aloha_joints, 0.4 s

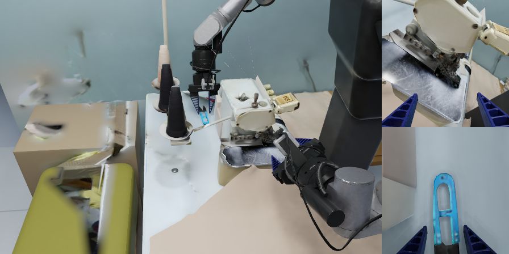R joints -84 -41 116 -49 27 -48 -12, 440 -166 19, -7 43 -90, 99 15 0, 43. L joints 15 35 25 -102 113 92 145, 226 228 185, 26 -92 -30, -74 -38 55, 70. Camera 438 896 772, 4 -79 -62, -100 -5 0
[0.269, 0.609, 0.435, -1.780, 1.966, 1.609, 2.528, 0.68, -1.458, -0.710, 2.031, -0.858, 0.464, -0.832, -0.213, 0.41]

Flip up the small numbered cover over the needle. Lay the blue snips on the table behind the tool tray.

[0.269, 0.607, 0.435, -1.780, 1.966, 1.610, 2.528, 0.68, -1.386, -0.707, 1.886, -0.821, 0.629, -0.863, -0.158, 0.15]
